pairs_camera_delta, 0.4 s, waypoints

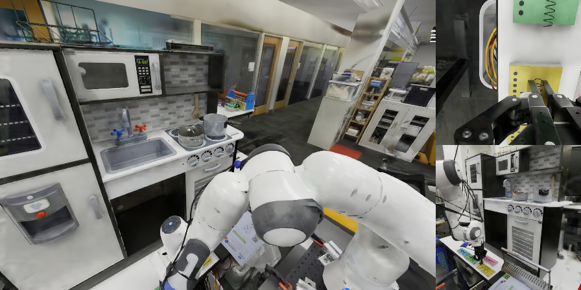R -142 558 773, 4 84 54, -67 -37 64, 9. Camera 907, 6 -87 -48

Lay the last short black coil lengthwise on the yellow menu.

position x=-5 y=+12 z=+1 rotation rx=-0.2 ry=+0.2 rz=+1.8 grip=-9
